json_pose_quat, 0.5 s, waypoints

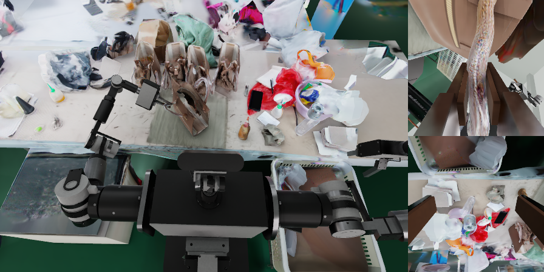R 183 -540 448, 34 4 -94, 3 100 6, 74. L 571 225 211, -21 -90 -39, 40 -44 80, 12. Camera -176 11 1160, 51 2 -86, 3 -100 0
{"right": {"position": [0.183, -0.540, 0.448], "rotation": [0.170, 0.018, 0.985, 0.025], "gripper": 0.074}, "left": {"position": [0.571, 0.225, 0.211], "rotation": [0.514, 0.826, 0.118, -0.201], "gripper": 0.012}}

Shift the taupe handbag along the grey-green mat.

{"left": {"position": [0.571, 0.224, 0.200], "rotation": [0.514, 0.825, 0.118, -0.201], "gripper": 0.046}}
